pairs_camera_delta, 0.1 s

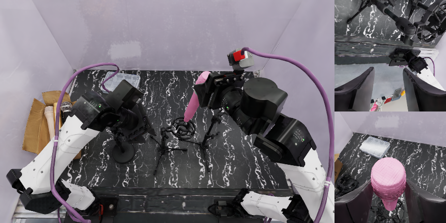R 106 -75 543, -40 -68 61, 91 -21 35, 45. L -66 81 649, 35 25 90, 84 -52 -18, 43. Camera 899, 1 -53 -85

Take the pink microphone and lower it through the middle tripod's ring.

R: position x=+1 y=-1 z=+0 rotation rx=+0.2 ry=+0.5 rz=+0.6 grip=-45 | L: position x=-1 y=-6 z=+8 rotation rx=+5.9 ry=-3.9 rz=+3.9 grip=-1
